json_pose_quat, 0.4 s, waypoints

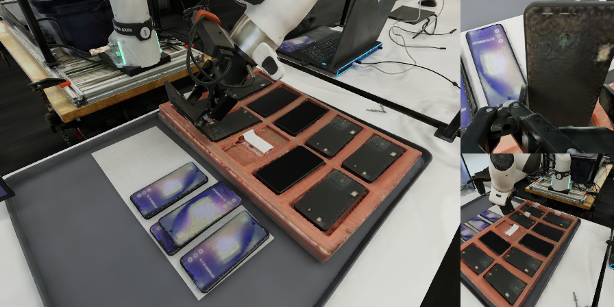R 483 -176 130, -36 -53 -76, -87 48 8, 75. Camera 858 -480 466, -47 54 -69, 74 67 2
{"arm": {"position": [0.483, -0.176, 0.130], "rotation": [0.313, 0.491, -0.801, 0.141], "gripper": 0.075}}

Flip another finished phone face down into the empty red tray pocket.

{"arm": {"position": [0.533, -0.124, 0.120], "rotation": [0.110, 0.596, -0.795, 0.019], "gripper": 0.044}}
